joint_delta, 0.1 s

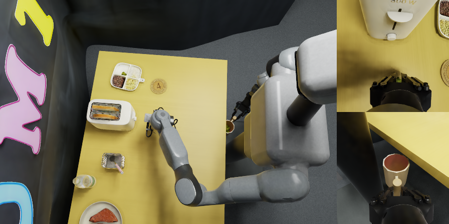R joints 51 -67 -145 102 -14 19 -29, 38 -169 -84, 40 58 -71, 82 -57 0, 22. L joints 1 -79 61 -69 -131 24 -53, 513 -110 13, 23 -26 -94, -4 -96 26, 15. Camera 391 251 1391, 3 -28 -96, -100 -9 0

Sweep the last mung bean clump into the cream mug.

R500500500500500500500478 L508513503462500479483501
